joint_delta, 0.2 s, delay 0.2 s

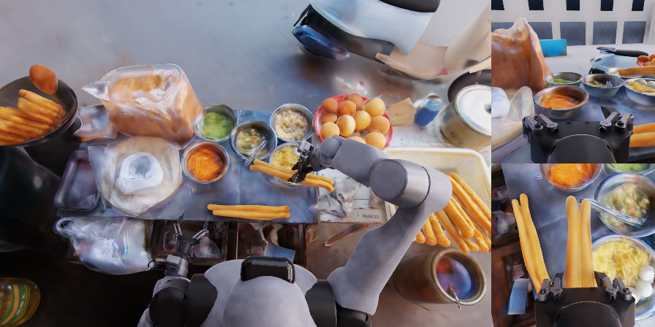R joints -103 -75 39 100 104 -5 -37, 485 -136 190, 11 35 -93, 95 -33 -1, 53. L joints 131 -69 -42 -139 -19 -6 -2, 309 238 178, 96 -16 -24, -17 -99 0, 90. Camera 13 34 1264, 43 1 -90, 3 -100 0

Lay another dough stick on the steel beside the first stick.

R418493670510432523552496
